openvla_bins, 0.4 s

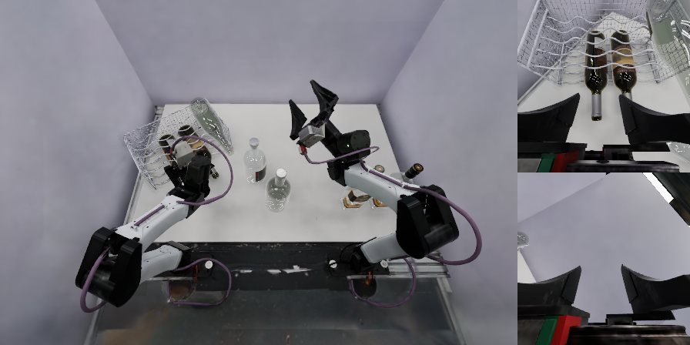R 122 -217 642, -70 -69 -18, 55 -37 -75, 84. L -263 -14 849, -49 -51 70, 85 -46 26, 84. Camera 853, 0 -50 -87

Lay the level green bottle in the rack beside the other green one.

128 128 128 128 128 128 255 128 127 127 129 129 128 255
